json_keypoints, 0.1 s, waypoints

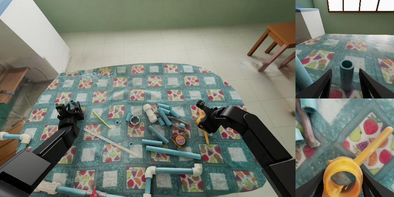R 445 -237 25, 21 23 -95, 71 -70 -2, 58. L 550 438 38, 96 22 -16, 23 -97 0, 46. Base. Camera 219 21 654, 50 2 -86, 0 -100 -3
{"right": {"points": [420.6, -264.8, 138.7, 417.6, -209.4, 25.3, 473.0, -264.4, 23.9]}, "left": {"points": [434.6, 411.0, 57.7, 557.5, 405.7, 38.2, 542.4, 470.2, 38.2]}, "base": [0.0, 0.0, 0.000]}

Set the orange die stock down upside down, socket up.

{"right": {"points": [418.9, -255.3, 163.9, 432.0, -215.9, 49.8, 457.9, -241.6, 49.8]}, "left": {"points": [427.4, 400.7, 59.3, 551.0, 390.9, 40.4, 535.0, 462.1, 40.0]}}
